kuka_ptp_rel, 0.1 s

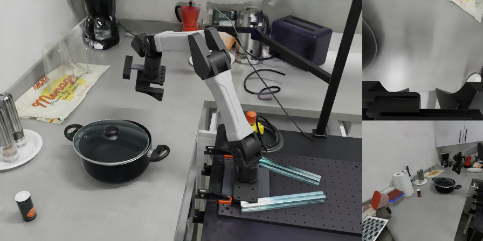R joints -39 125 107 -53 6 -49, 339 -338 153, 20 -30 -93, 13 -94 32, 74. Camera 57 845 884, 14 -80 -58, -99 -17 0

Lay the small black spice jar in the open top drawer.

PTP_REL {A1 4.07, A2 -0.48, A3 0.43, A4 1.03, A5 -0.48, A6 3.30}
